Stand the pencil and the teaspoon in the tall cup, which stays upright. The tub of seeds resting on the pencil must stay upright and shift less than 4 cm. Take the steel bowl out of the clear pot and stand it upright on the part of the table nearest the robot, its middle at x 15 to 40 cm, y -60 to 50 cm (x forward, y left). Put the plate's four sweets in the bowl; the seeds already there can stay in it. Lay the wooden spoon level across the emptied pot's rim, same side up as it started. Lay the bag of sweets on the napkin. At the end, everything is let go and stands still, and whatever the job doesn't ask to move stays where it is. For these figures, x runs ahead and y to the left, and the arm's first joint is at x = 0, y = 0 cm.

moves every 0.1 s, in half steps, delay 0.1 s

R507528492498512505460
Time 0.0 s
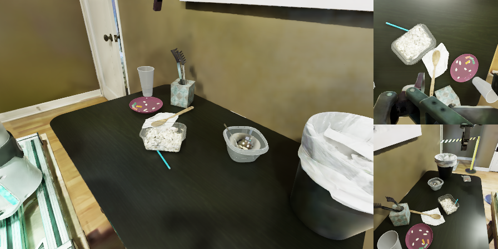C535 R473508388481596521422472556088e387442308

R513556485496526511460
R513562482495528512460
R517578480495534513460
R517584480496538515465
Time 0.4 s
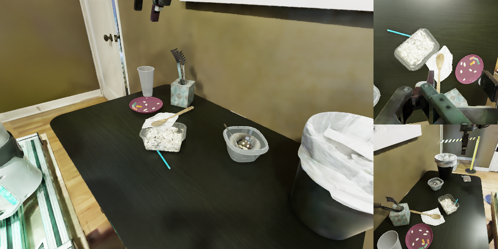C535 R474514386479596520428471564059e388441309

R513570487498534514475
R513574485498538514485
R514578484499540516495
R511566486498536514500
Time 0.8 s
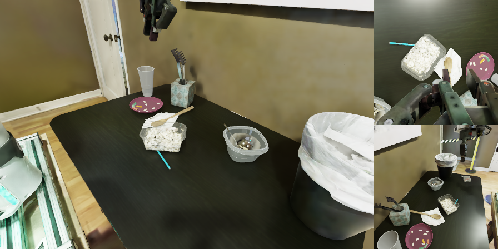C535 R477525383475595520442469575028e391441311

R513574485498538514500
R516578483496540515500
R513568487497536513500
R514574484496538515500
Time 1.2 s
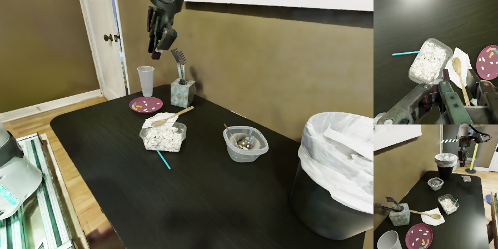C535 R479534380473594522456467583028e394441314

R516578483496542515500
R513566487497536513500
R516574483497538513500
R519578484498540514500
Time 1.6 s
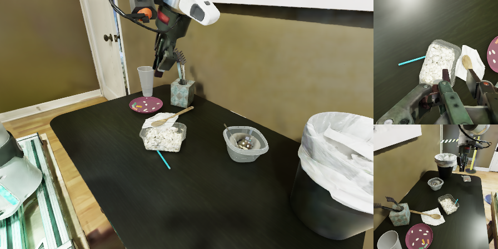C535 R482547377470592525475467591028e400441317

R516568488497536513500
R519574484497538513500
R522578485495540513500
R518568487497536513500
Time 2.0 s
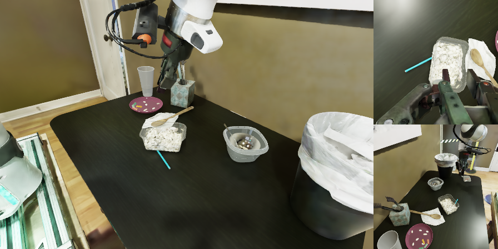C535 R485557374468591529492468594028e406441321

R520574486497538513500
R523580484495540513500
R520568486496536511500
R518574482495538513500
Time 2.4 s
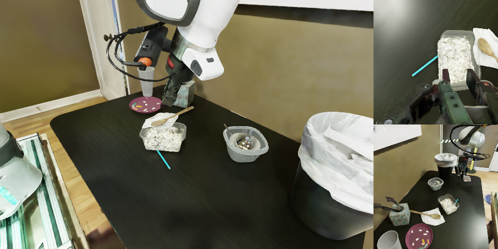C535 R487567372468589532508469595028e412442325

R519580479495542516500
R516568483495536513500
R519574479495538516500
R522578478495540516500
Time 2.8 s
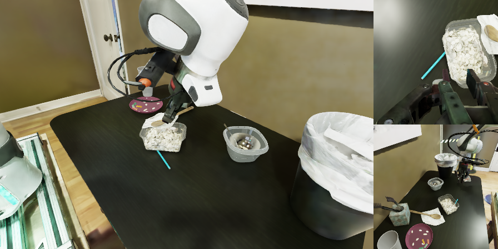C535 R490579368467588536528473592028e421445330

R522566482495536513500
R526572480494536514500
R530578480495540516500
R529566486495534513500
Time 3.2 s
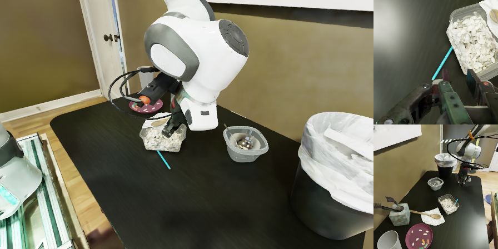C535 R491590365467586539545478586028e429449334

R528574484495538516500
R528582484493540517500
R526568489494536514500
R521574494494536514500
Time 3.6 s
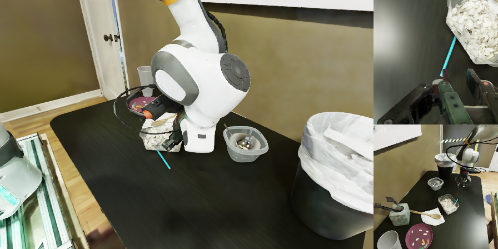C535 R493601362468584543561484578028e437455338

R518574500494538514500
R516568505495534513500
R510562511495532513500
R508554512496528511500
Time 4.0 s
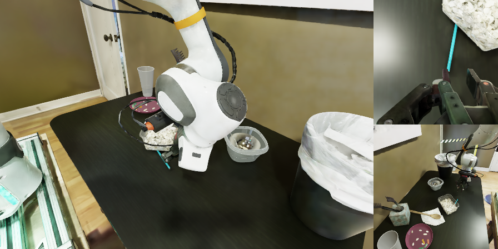C535 R494610361469584545572489569028e444460341

R509544513496524511500
R508536512497522508500
R508528512498520505500
R508524512498518505500
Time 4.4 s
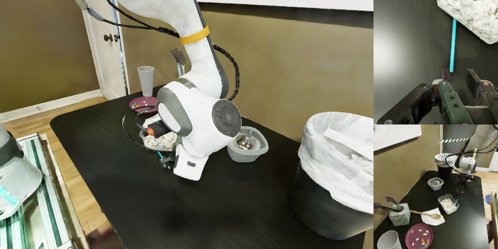C535 R494618362469583547580495560028e448465343

R507520510498516505500
R508516507499514503500
R504510504498510505500
R498504501497508508500
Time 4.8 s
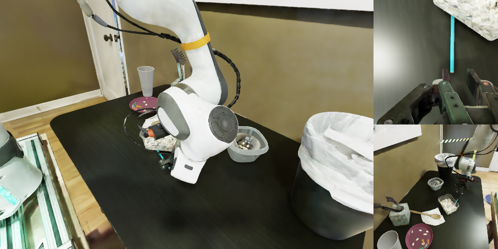C535 R494621363470583548582497557028e450467344

R498500501498508505500
R499498503498506505500
R499498503500504504500
hold
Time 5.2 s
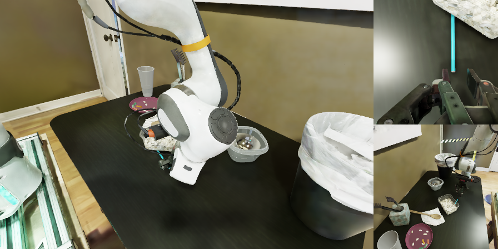C535 R493621363470583548583499555028e450467344

hold
hold
hold
hold
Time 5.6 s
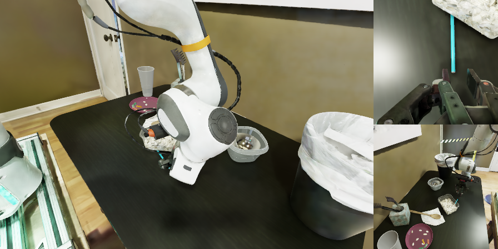C535 R493621363470582548584499555028e450467344

hold
hold
hold
hold
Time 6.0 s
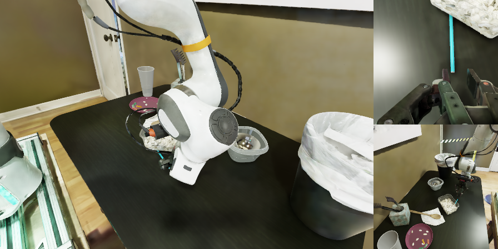C535 R494621363469582548584500554028e451467344

hold
hold
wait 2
R498516514501500497500
R495528527502500495500
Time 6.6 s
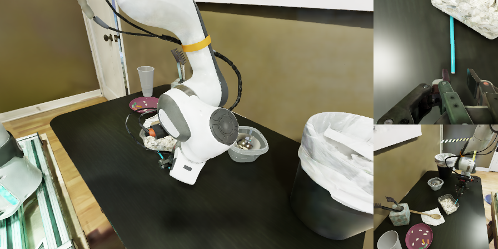C535 R493621363469582548584500554028e451468344

R497534530502502495500
R498540528501502493500
R500542522500502491500
R503536514500502491500
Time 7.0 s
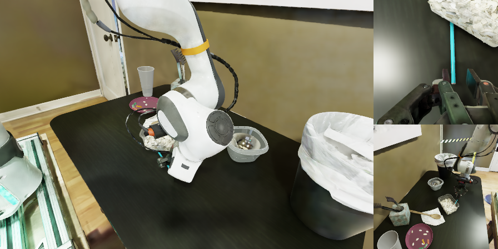C535 R491624368468581549584501554028e452469345

R504534512500500491500
R506530508500500491500
R506528508499500489500
R505528506499500489500
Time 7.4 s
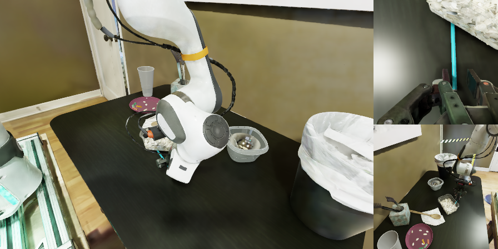C535 R490627370467581549584501554028e453472346

R504524504499500489500
R502518499499500494500
R497514495496500496500
R499512494
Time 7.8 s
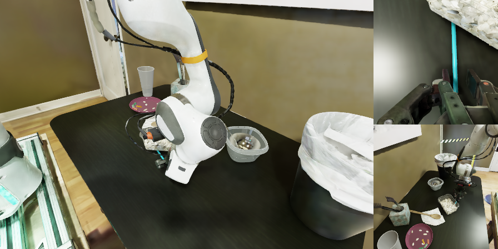C535 R489629371467581549584501554028e454473347

R502510495
R502510495
R502508495
R502508495
R502508495
R502508495
R499506498
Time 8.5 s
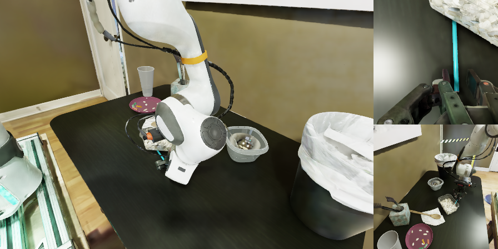C535 R489630370468582548584501554028e454473347

R497504499
hold
R496500497
R498498496
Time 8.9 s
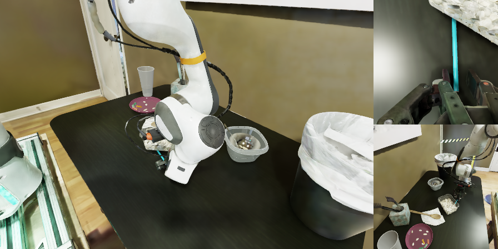C535 R490631370469582547584501554028e454473348

R498498496
R498498496
R498498496
R498498496
R498498496
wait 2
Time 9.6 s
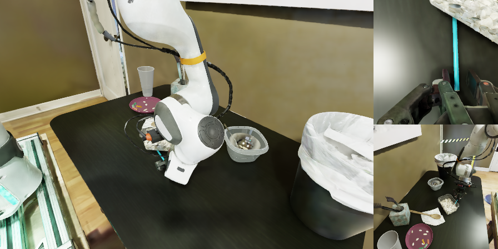C535 R489631370469583547584500554028e454473348

hold
hold
R498498501501500502472
R498500501501500502472
R499500503501500502475
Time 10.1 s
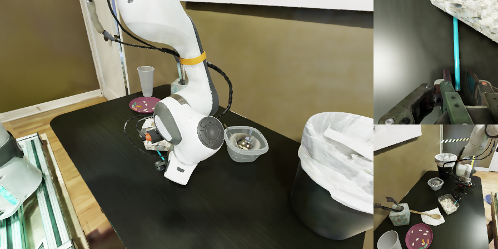C535 R489631370469583547584500554025e454473348

R503500505502500499486
R504500507502500499495
R504500507502500499495
R504500507502500499495
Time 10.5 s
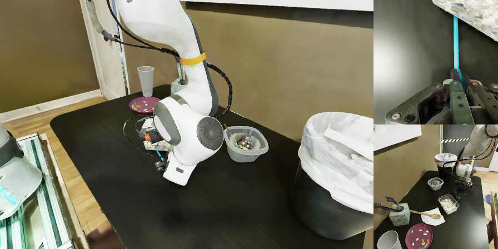C535 R489631369469582547584501554006e453473348

R504500507
R504500504
R504500504
R506500504
R505500502
R505500502
R504500500
R504500500
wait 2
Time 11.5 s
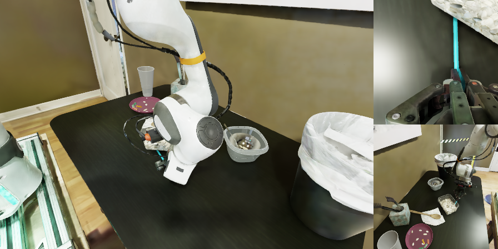C535 R489631370469582548584500554006e454473348

hold
hold
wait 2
R496482497488500495495
R496464496476500487495
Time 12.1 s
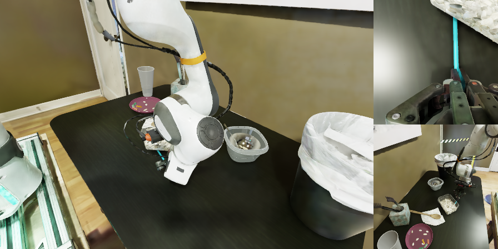C535 R490631370470582548584500554006e453472348

R485452483470500484495
R469440473467500483495
R456438457469502486495
R449442443472502489495
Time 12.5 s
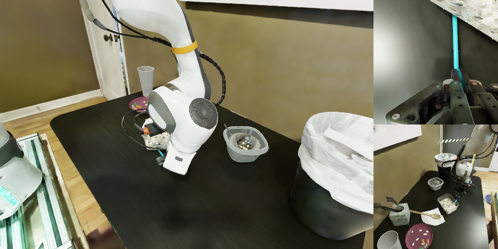C535 R491627369478590538584498554006e448468350

R446450435479502493495
R447454433482502495495
R448456432485500496495
R450456435485500496495
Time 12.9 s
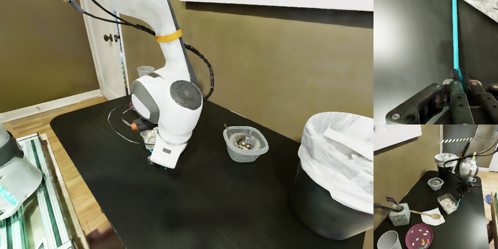C535 R486623360483594529584499554006e441461348

R451440437487498495495
R449424438488496495495
R458386460491490487495
R465354484493484481495
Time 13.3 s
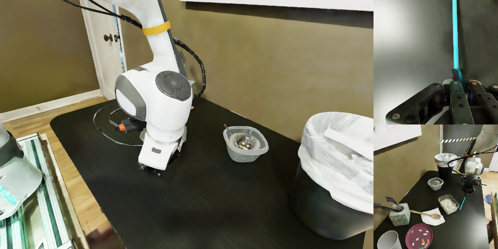C535 R482617350485596522583500556006e434455343

R452342528495478476495
R448376544502486481495
R430384566503484479495
R421414566502484481495
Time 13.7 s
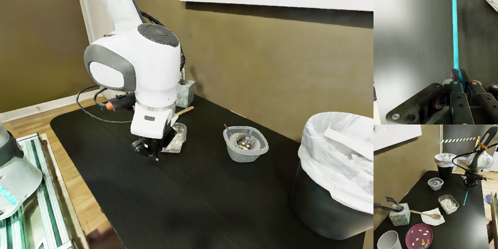C535 R482601349492599515577496564006e418445331

R419430571499484480495
R417440577499486480495
R435458554499490485495
R442462549499492485495
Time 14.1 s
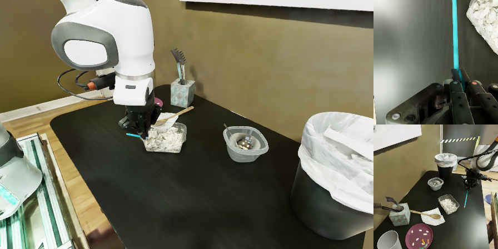C535 R472590361501599514568489572006e402441318

R446462549499490485495
R442460558496488484495
R452468546498490487495
R455466549497490486495
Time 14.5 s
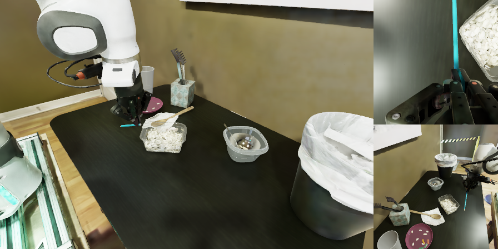C535 R466585369506599513563486576006e394441315

R458466554496490484495
R457464566496488482495
R464472549496492487495
R468472554496490487495
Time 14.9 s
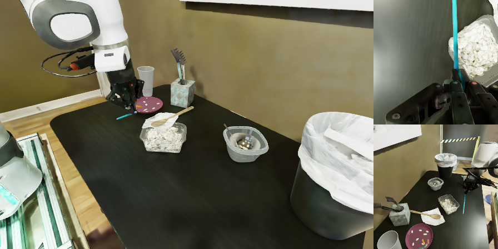C535 R460581379512598512556483581006e388441314

R474470560495488485495
R475464575494486483495
R482470563496490487495
R488470566496490487495
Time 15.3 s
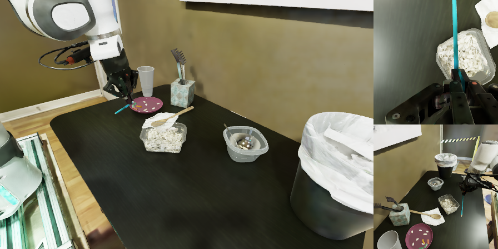C535 R456576390519597512548480586006e383441315

R492470569493490486495
R493470581492488484495
R495480563492492488495
R497482566491492491495
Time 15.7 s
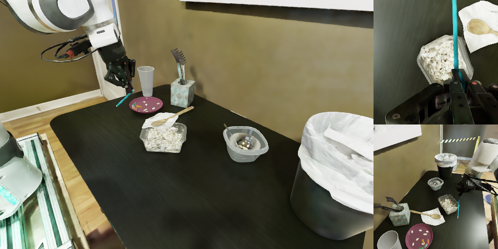C535 R454571401527595513539477589006e382441317

R499482570490492489495
R498478581489490487495
R499484565491492491495
R498484568490492489495
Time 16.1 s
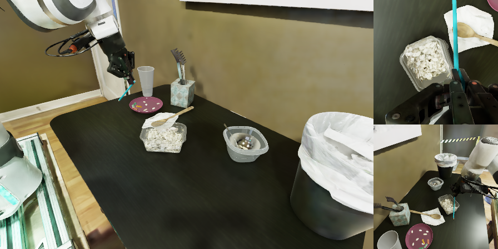C535 R453567412532594514532476592006e382441322

R501482573489492487495
R499478583490490485495
R500482567493494490495
R502482571493492490495
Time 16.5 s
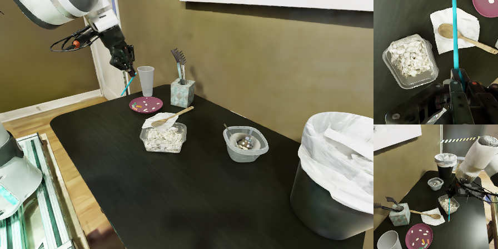C535 R452564421537592514524476594006e384441326

R503480574491492487495
R502476586490490485495
R502482571492494488495
R502480575492492488495
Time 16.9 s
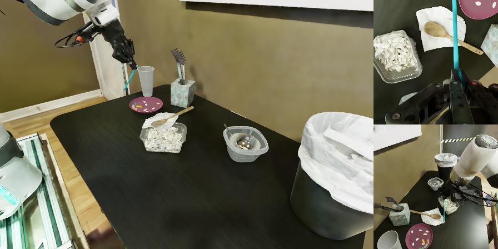C535 R451560434542589514515477596006e388441331

R503478579493492486495
R504476589492490484495
R504482572494494487495
R504482576495494489495
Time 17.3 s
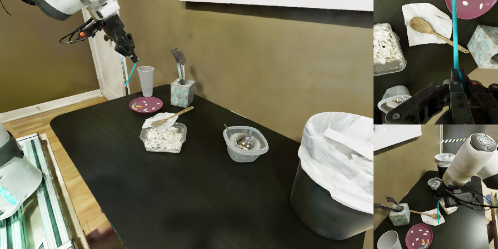C535 R450556445547587515507479598006e394442336

R505480582496492487495
R503476592494490483495
R502482575496492487495
R499482579496492487495
